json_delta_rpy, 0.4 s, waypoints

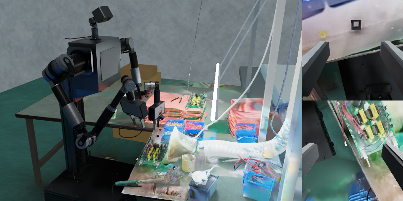R 359 -190 220, 11 29 -95, 94 -33 1, 58. L 360 111 71, -1 1 -100, -12 -99 -1, 45. Camera 960 -1611 924, -33 88 -34, 94 35 0

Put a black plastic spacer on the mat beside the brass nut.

{"right": {"position": {"x": 1.9, "y": 1.6, "z": 1.6}, "rotation": {"roll": -0.3, "pitch": -0.2, "yaw": 0.1}, "grip": 0.71}, "left": {"position": {"x": 1.6, "y": -2.3, "z": 66.0}, "rotation": {"roll": -0.2, "pitch": 0.0, "yaw": 0.0}, "grip": 0.54}}
